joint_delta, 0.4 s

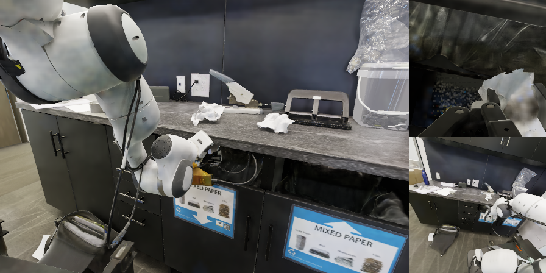R joints 9 91 -17 -70 25 219 -5, 793 -105 -144, 84 -27 -48, 20 96 -19, 34. Camera 34 -242 223, 92 21 -32, 23 -97 1

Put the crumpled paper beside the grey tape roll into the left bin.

R502519493535520484491525
